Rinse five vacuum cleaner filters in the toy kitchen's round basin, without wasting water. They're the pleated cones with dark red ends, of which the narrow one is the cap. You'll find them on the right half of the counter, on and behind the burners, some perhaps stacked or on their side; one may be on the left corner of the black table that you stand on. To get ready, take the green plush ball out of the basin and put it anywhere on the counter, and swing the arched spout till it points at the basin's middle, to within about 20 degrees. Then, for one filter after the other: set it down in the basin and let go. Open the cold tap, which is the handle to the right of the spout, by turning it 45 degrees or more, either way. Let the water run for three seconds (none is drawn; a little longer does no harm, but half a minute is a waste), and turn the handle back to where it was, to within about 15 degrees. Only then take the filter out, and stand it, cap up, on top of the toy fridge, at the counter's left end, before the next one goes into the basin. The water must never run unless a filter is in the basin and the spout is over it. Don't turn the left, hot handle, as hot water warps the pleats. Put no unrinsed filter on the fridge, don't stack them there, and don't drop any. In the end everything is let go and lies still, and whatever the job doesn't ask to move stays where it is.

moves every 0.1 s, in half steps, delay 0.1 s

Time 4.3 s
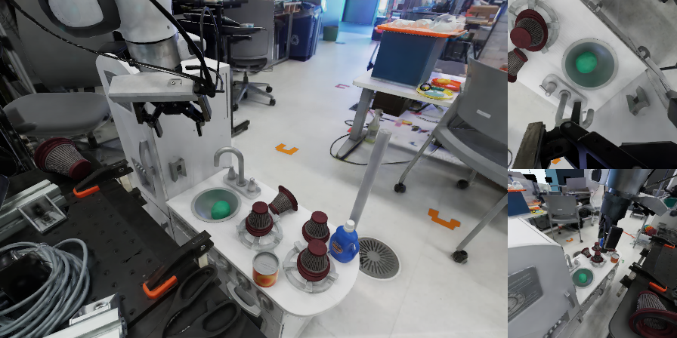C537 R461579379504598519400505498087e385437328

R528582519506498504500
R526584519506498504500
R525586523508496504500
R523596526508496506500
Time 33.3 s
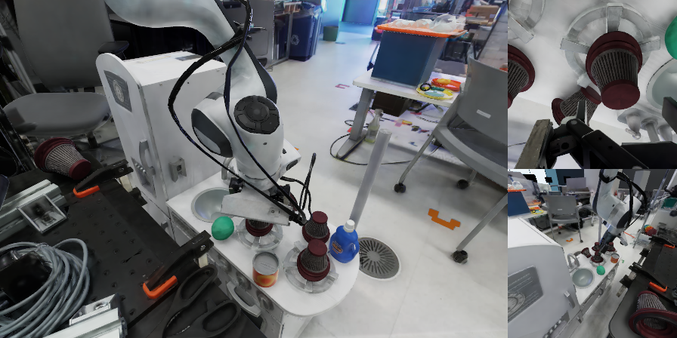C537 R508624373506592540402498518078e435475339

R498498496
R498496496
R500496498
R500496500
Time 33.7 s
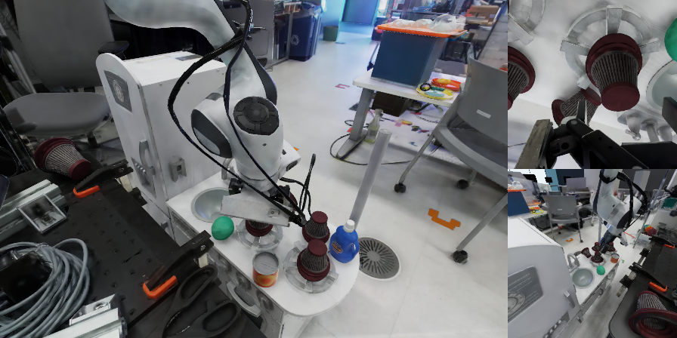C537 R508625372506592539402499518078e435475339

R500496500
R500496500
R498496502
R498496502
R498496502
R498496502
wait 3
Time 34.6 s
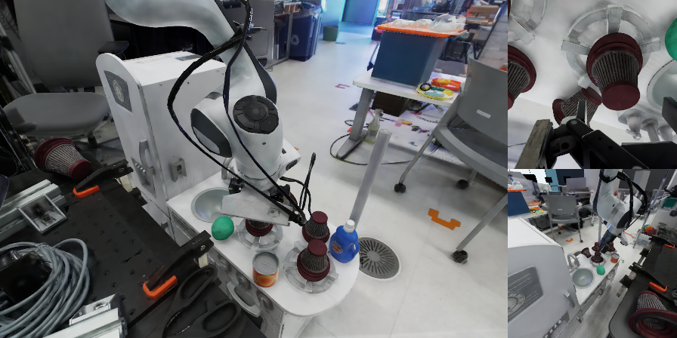C537 R508624372506592539402499518078e435474339

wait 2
R500520508
R500538516
R503558526
R511574534
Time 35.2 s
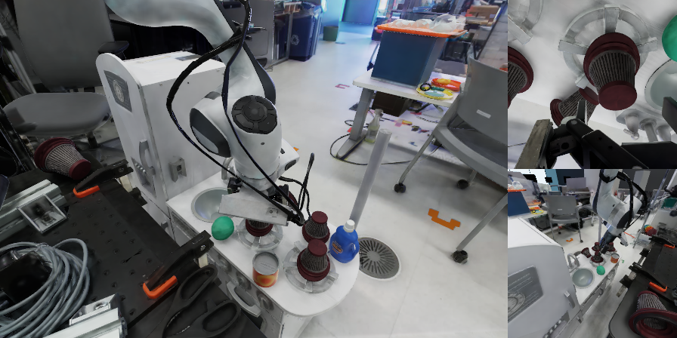C537 R507625373506592540402498518078e434475339

R515572528498502500483
R518562518498502500483
R518542510500504502486
R518526506
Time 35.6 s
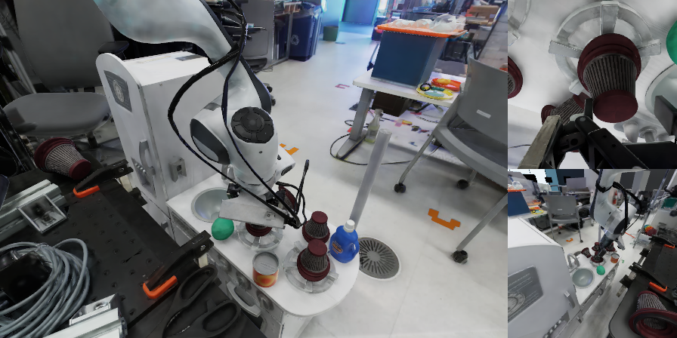C537 R506631376505592539401499517063e434480340

R518514506500504502460
R518508506500504502460
R516506506500504502460
R514504504500504502460
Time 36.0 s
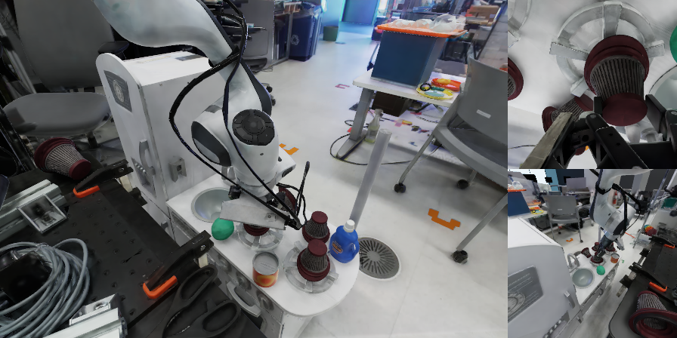C537 R507632376506592539402499517047e435482340

R514502504500504502460
R514498504500504502460
R514492504500502502460
R512484504
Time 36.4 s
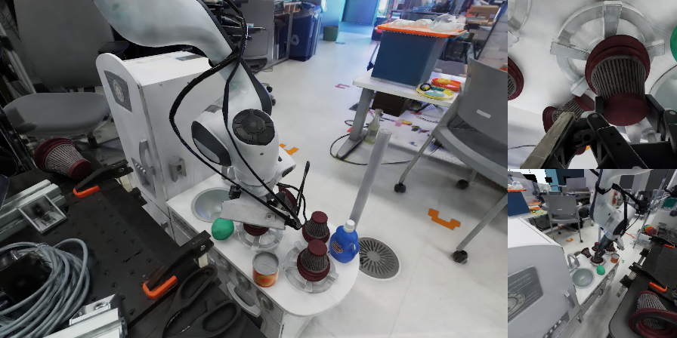C537 R507632376506592539402499518046e435481340

R512462504500500502490
R510444502500496502490
R506420500500492502490
R500402500500488502490
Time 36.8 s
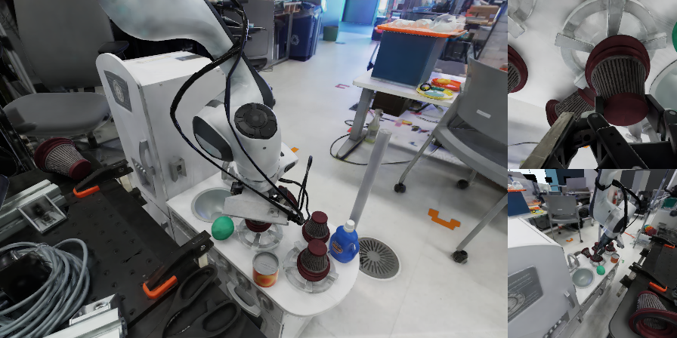C537 R508628377506592539401500516046e434478339

R470408511498484504490
R440418521500480504490
R436446519500482506490
R423472524498482506490
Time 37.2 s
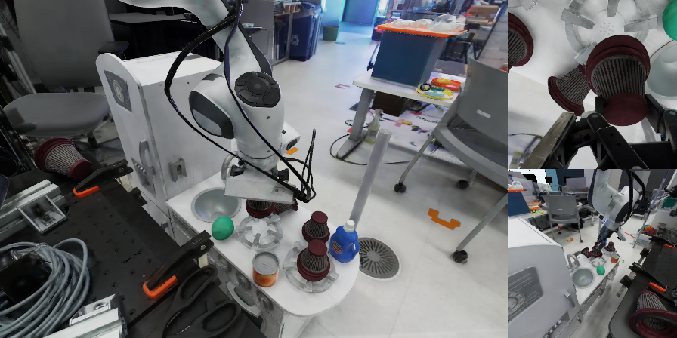C537 R506616379505592540401501511046e432469339

R419492526498482506490
R415504532498480504490
R437504525500486504490
R439512529500486502490
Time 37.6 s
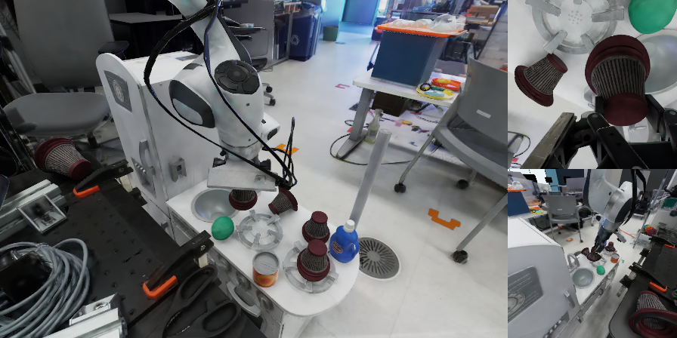C537 R494615384501592539400500503046e426465340

R443518535502486500490e468512513
R437524541502484498490e466518515
R455520533502488498490
R459538535500488498490
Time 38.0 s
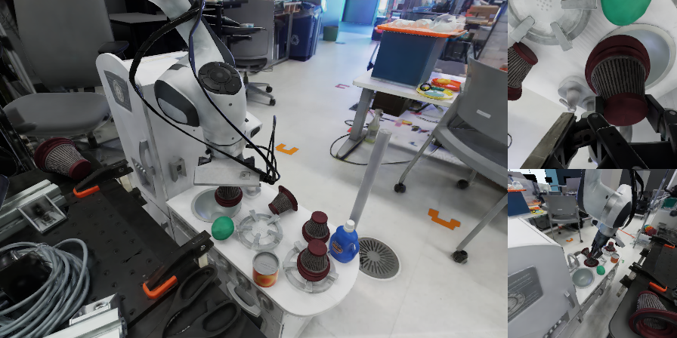C537 R484616389497592539400499496046e422466341

R463552539498488498490
R463568547500486498490
R471584553500486496490
R479596552500488496490
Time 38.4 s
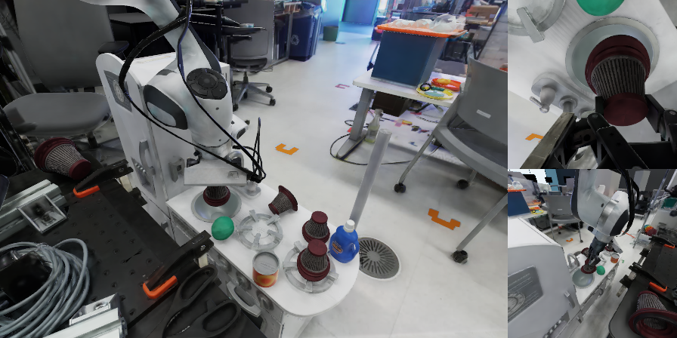C537 R475621393494592539401498489046e418469343

R495582542500492494490
R507586538500494494490
R513586534
R517570530
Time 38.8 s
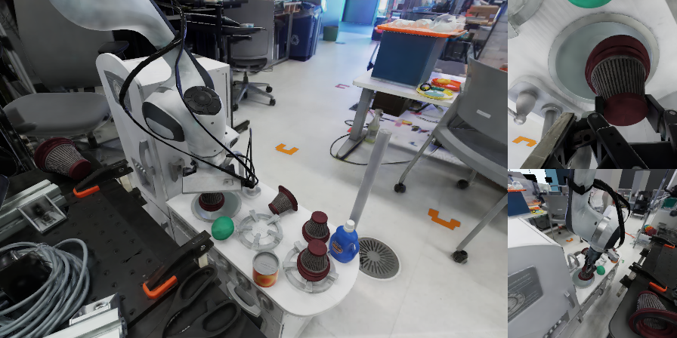C537 R471631397493592538401498484046e417478345

R517570528
R517566526
R517564526
R515558524
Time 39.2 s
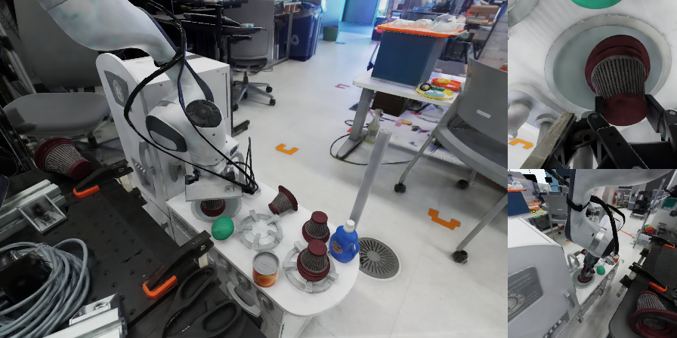C537 R471639399493593537402500482046e417486346

R514552522
R514546520
R516542520502506502490
R514540518502506502490
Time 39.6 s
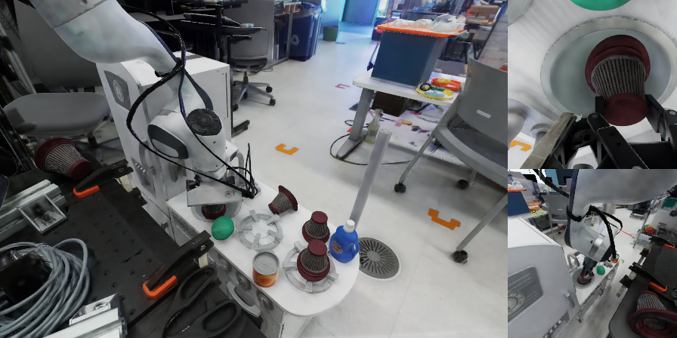C537 R471643401494593537402501482046e417491346

R514538518502506502490
R512538516
R512534514
R512528512
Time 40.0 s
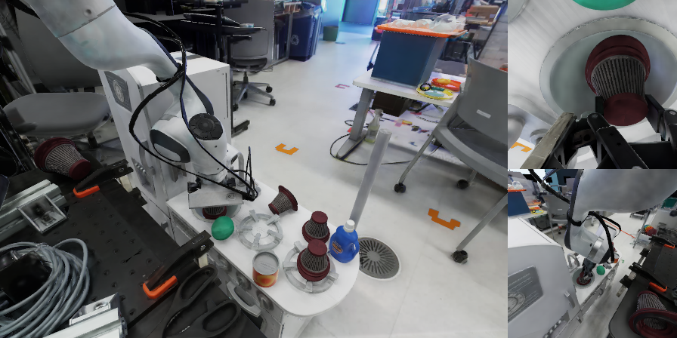C537 R472647402494593537402500482046e417495346

R512524510
R512520510
R510518510
R510516508
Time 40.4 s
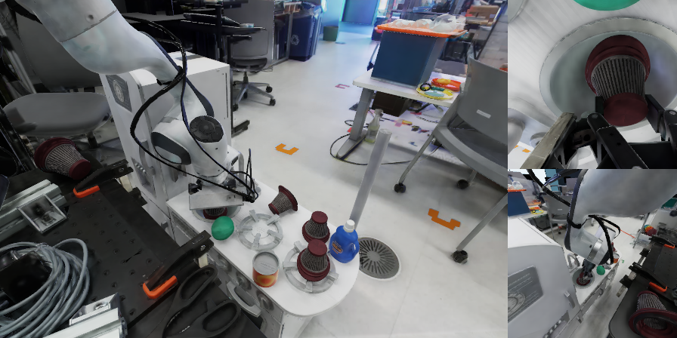C537 R472648402494592538401500483046e418497345

R506512504
R502508502
hold
hold
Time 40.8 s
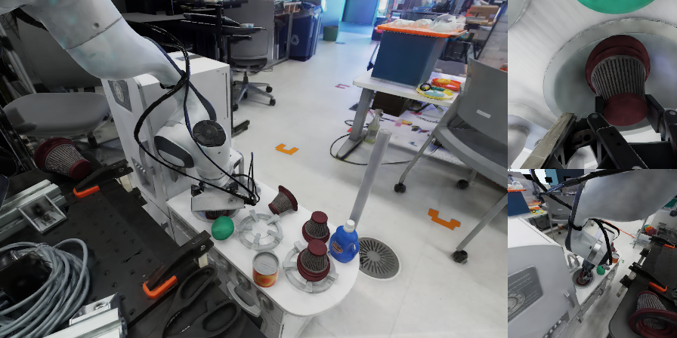C537 R473650403494592539401500485046e419499345

R498496500
R498496498
R498496496
R498498496
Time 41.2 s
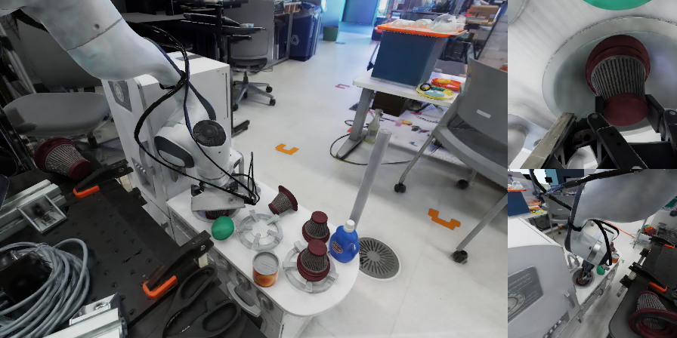C537 R473650403494592538401500485046e419500345

R498498496
R498498496
R498498496
R498498496
R498498496
R498498496
R498496498
R498496498
R498496500
R498496500
R498496500
R498496500
R498496500
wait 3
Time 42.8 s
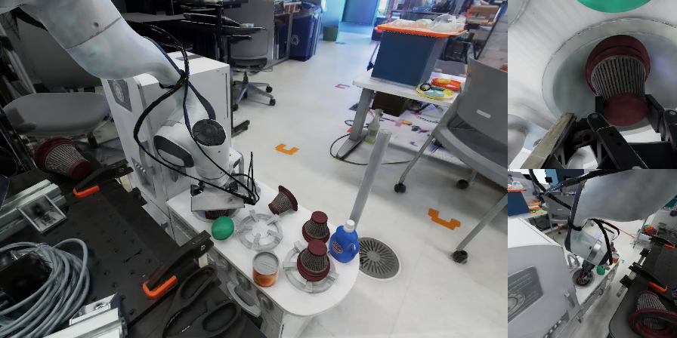C537 R473650403494592538401500485046e419499345

hold
hold
R502500502502498500524
R502500502502498500524
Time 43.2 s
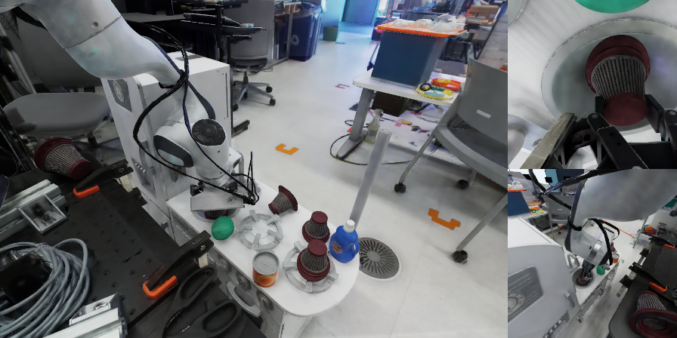C537 R473650403494592538401500485046e419499345

R502500502502498500524
R502502500500500500517
R500504498500500500508
R500504498
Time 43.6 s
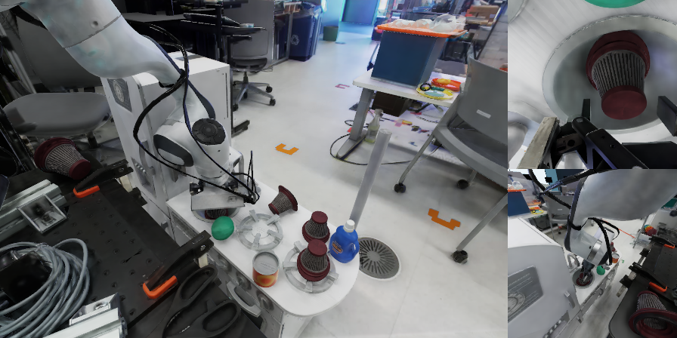C537 R473649403494592538401500484070e419498345

R500504498
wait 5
R502480492502494500500
R504458482504488498500
R521422472506478496461
R537390465508468496461
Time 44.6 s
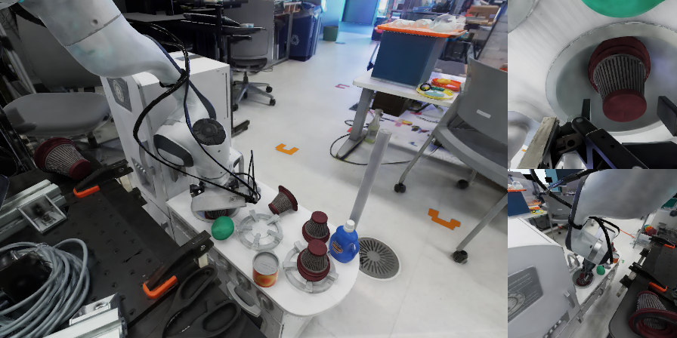C537 R474648401494592538402502480068e419497345

R557394475510468496464
R570410484510470498474
R574434490508472500483
R550462493504480502492
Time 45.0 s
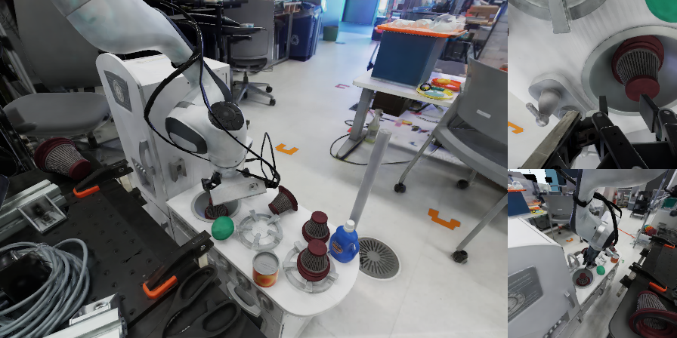C537 R484635399493591541406508466034e422487345

R554476501504478502500
R560482513504476500500
R577482524506472498500
R565490525504478500500
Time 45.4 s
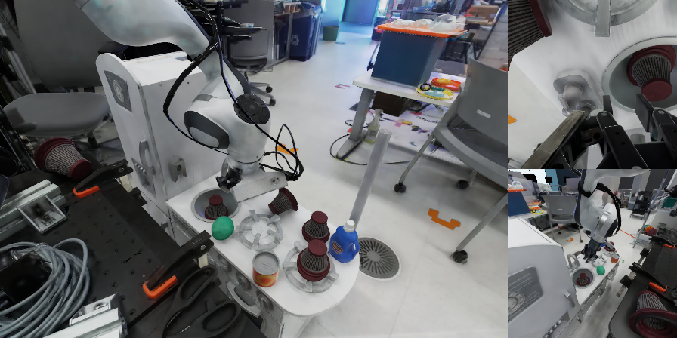C537 R494630398490591541410510457030e427486343

R559508543504478498500
R549522555504476498500
R543532565504474498500
R531532551502480498500
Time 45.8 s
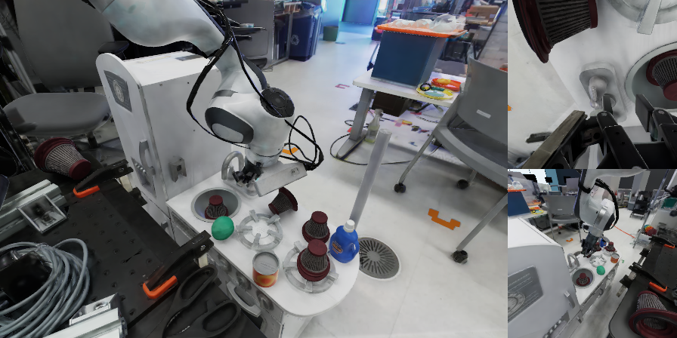C537 R503628402487589543415513448030e432489341

R521540544500486500500
R511544536500492502500
R505544534498494504500
R503538528
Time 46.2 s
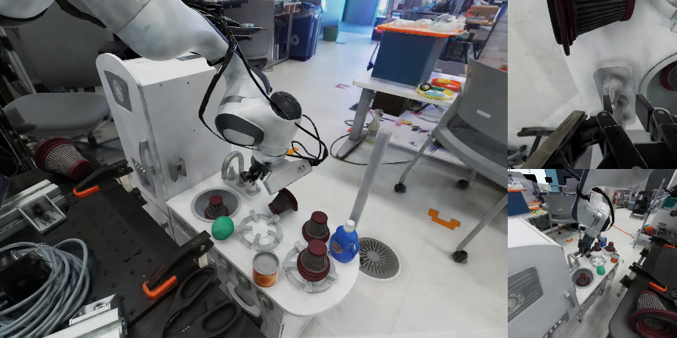C537 R506631408486589544420516443030e435497339

R501536524
R500532522e524542479
R498530518e524538479
R500528520
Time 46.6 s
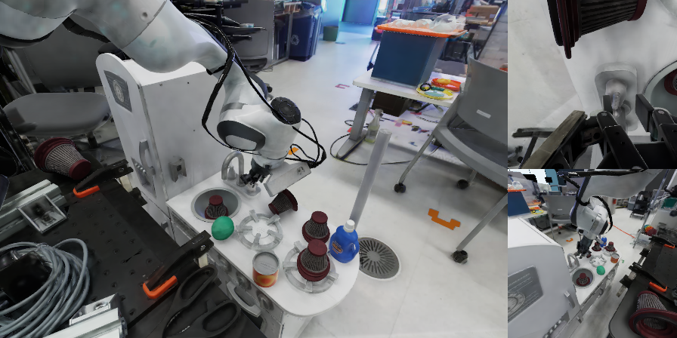C537 R505635410485589542421515441030e436502338

R504526520
R504526520
R502522518
R502518516
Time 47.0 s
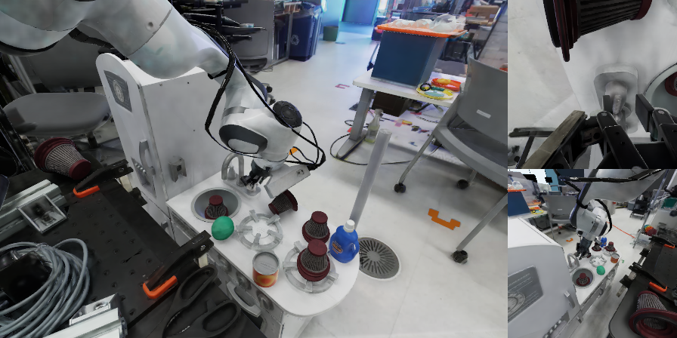C537 R505638411483589542421514440030e438505336

R504514514
R506512512
R506510510
R506510508
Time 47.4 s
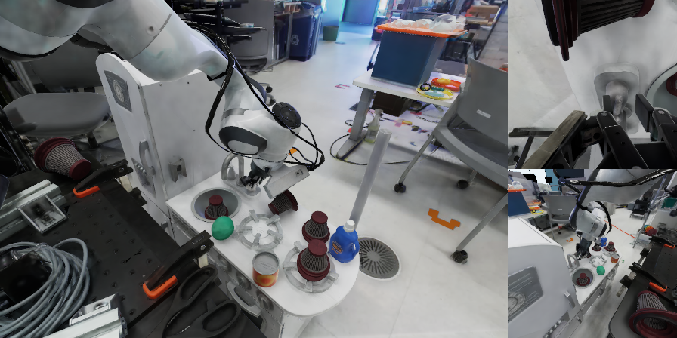C537 R505638412483589542421514440030e438506336

R504510508
R502508506
R502504504
hold
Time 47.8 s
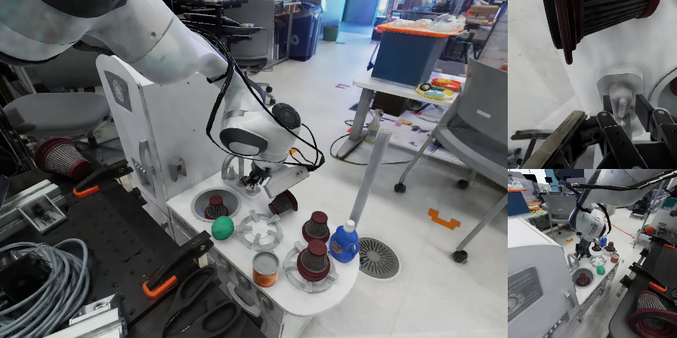C537 R505639413484589542420513441030e439508335

hold
hold
hold
hold
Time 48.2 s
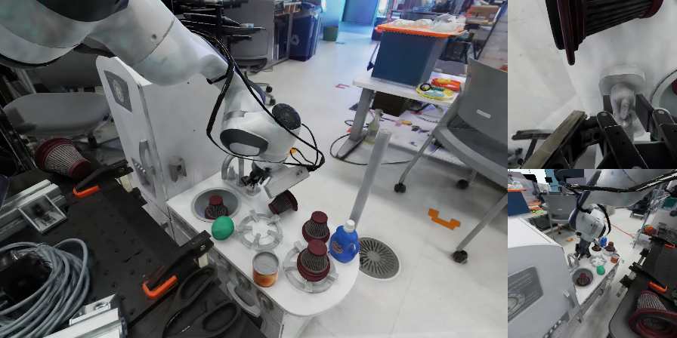C537 R505640413484589542420513442030e439509335

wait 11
R498500498500500500470
R498500498500500500470
R498500498500500500474
R498498498500500500483
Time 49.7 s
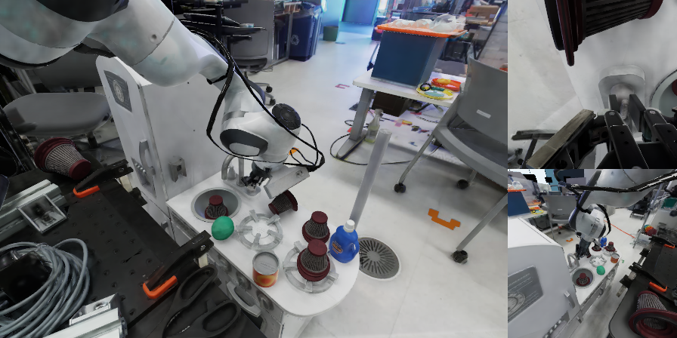C537 R505640413484589542420513442013e439509335

R498498500500500500492
R498498500500500500492
R498498500500500500491
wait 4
R496498498500506502491
R496498498498514506491
R494498496496526512491
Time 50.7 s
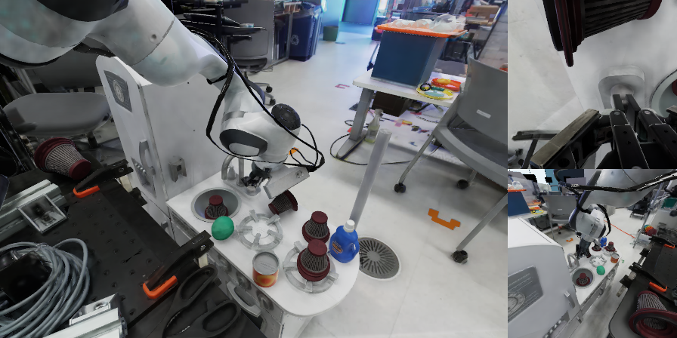C537 R505640413484589542419513442009e439508335

R492498496494538518491
R490498494492546522491
R488498494493550524491
R488498496491552526492e506484502
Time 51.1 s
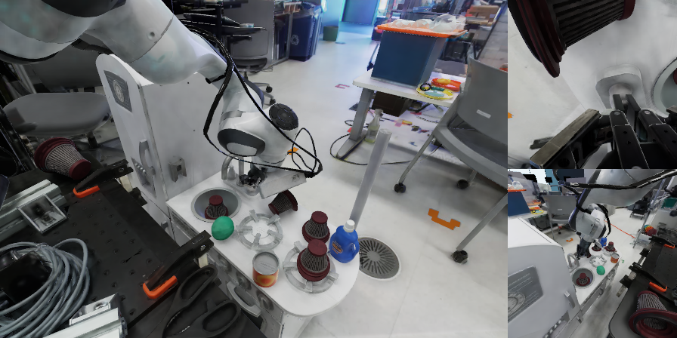C537 R505640412485589542411506456009e438507336

R486498496491552526491e508484500
R486498496491552528491
R486498498493552528491
R486498498493550530491
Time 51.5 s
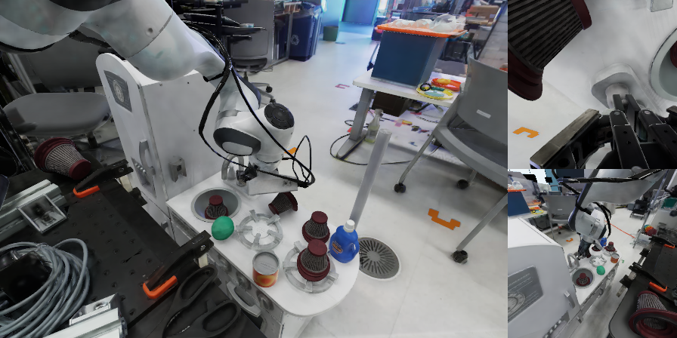C537 R503640412486590542402495479009e438505336

R486498500493550530491
R486500500493552530492
R486500500493552528491
R486500502493552528492
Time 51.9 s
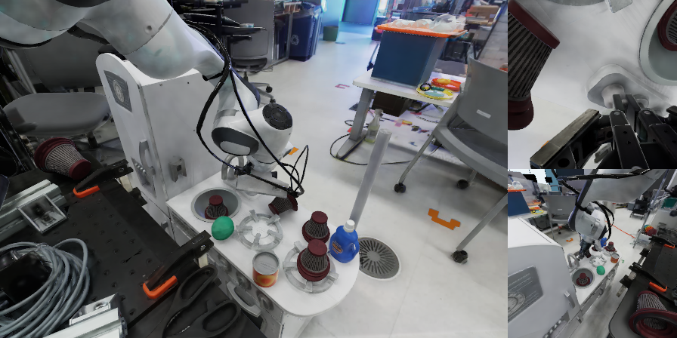C537 R502640411486590542402482504009e438504337

R486500502493552528491
R486500504493552528492
R486500504493550526492
R488500506492544522492
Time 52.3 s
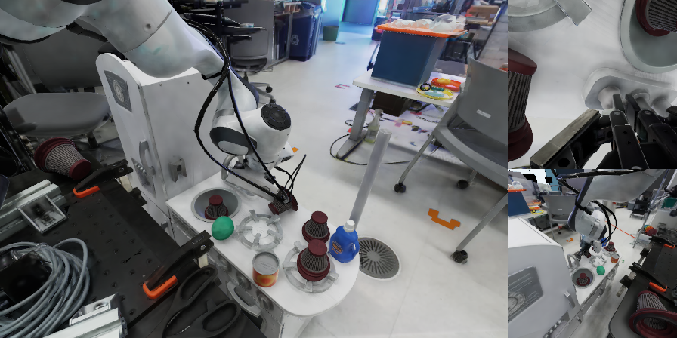C537 R500640411485589542408471528009e438503337

R490500506494536518492e506496498
R492500504496526514492e508496496
R494500504498516510491
R496500504498510508492
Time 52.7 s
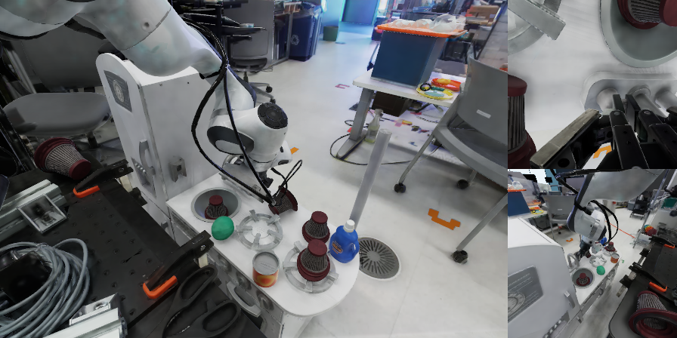C537 R499640412486590542416467542009e437502337

R496500504500506508491
R496500504500504506491
R496500504500504506491
R498500502500504506492
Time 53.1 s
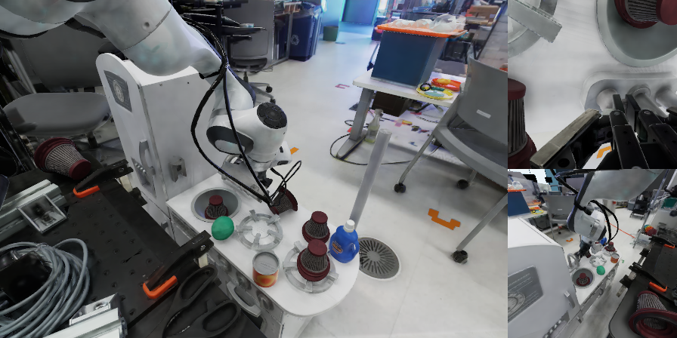C537 R499640412486590542417466544009e438502337

R498500502500502506491
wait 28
R500500502502494502492
R500500502504486498492
R504500500506472490492
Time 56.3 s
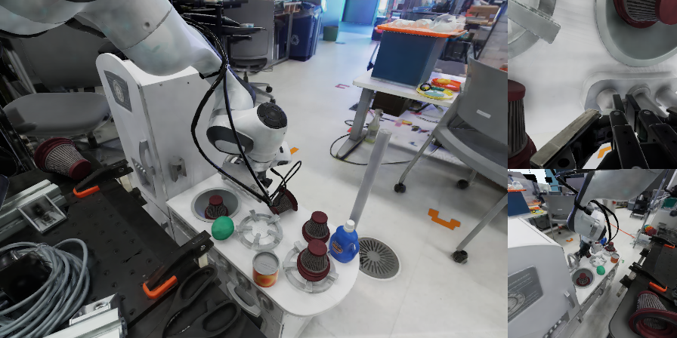C537 R499639412486590542417466544009e438502337

R506500500508458484492
R510500500510450480492
R510500500510446478491
R512502500512444478491
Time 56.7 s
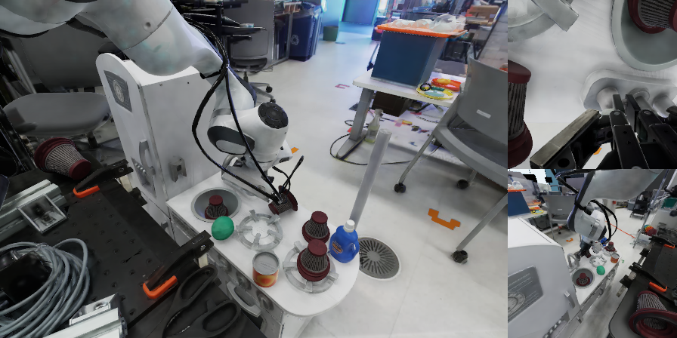C537 R500639411486590542409472529009e438502337

R512502500512442478491
R514502502511442476491
R514502502511442476491
R514502504511440476491e524512483
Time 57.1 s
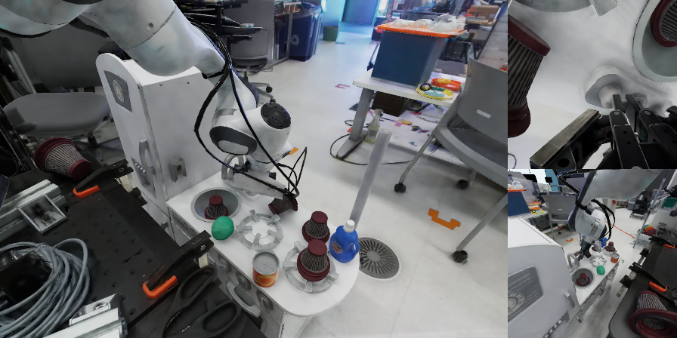C537 R501639411486590542402482504009e440502336

R514504506511440476491e524514483
R512504506511440476491
R512504508511442476491
R512504508511442476491
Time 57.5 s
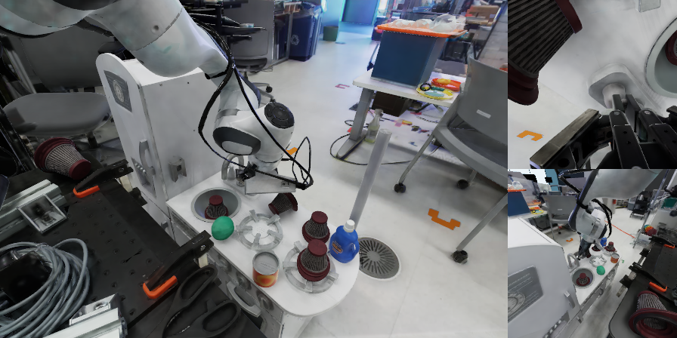C537 R503639411486590542403495477009e442502335

R510504510511442476491
R510504510512442478491
R510504512512442478491
R508506510510450482491
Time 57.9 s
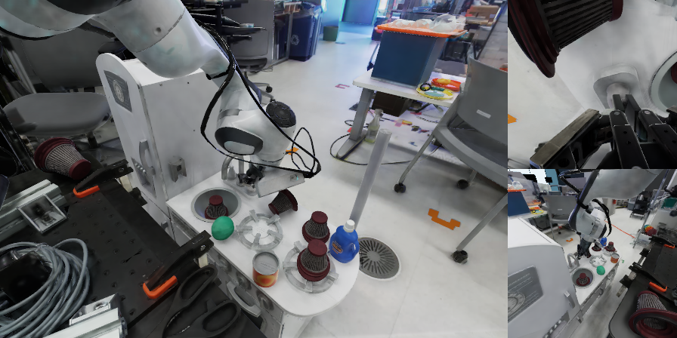C537 R505639412486590542412508454009e442503334

R506506510510458486491
R504506510508470492491
R502506508506478496491
R500506508504484498492
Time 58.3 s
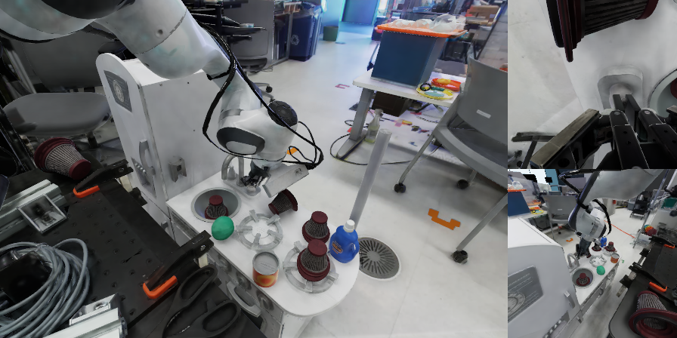C537 R505639412486590541421515441009e443504334

R500506506504488500491
R500506506504490500491
R500506506504490502491
R500506506504490502491
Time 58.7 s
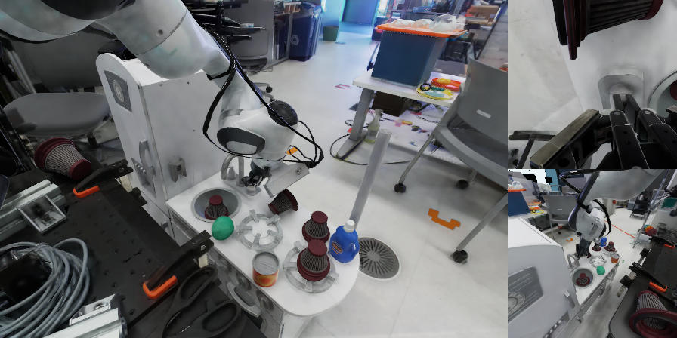C537 R506639412486590541422516439009e443504334

R500506506504490502492
R500506506504492502522
R500506506504492502522
R500506506504492502521
R506506504504492500512
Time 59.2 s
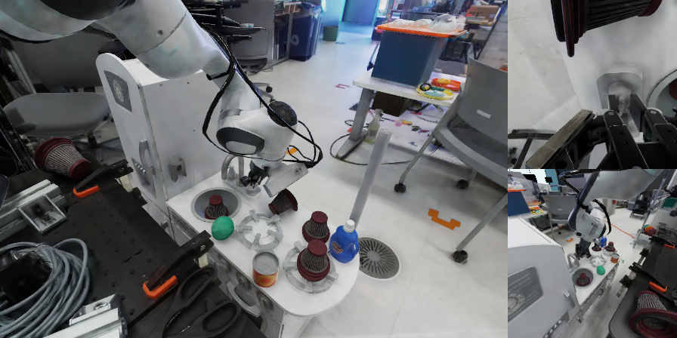C537 R504639413485590542423516438023e443504334

R510504502
R512506500
R510508500
R506508500
